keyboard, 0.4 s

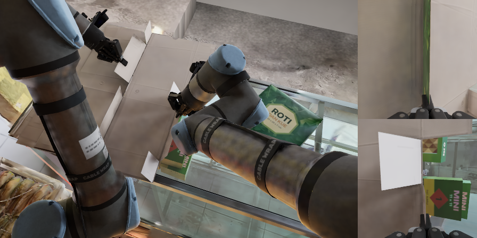R -2 736 460, -37 92 11, 89 38 -25, 2. L -205 747 693, 69 70 -19, 68 -71 -19, 2. Camera 811, 0 86 52, 100 0 0

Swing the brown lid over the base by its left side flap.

R> d12 r1 s6 k2 l6 x2 L> d17 s7 x2
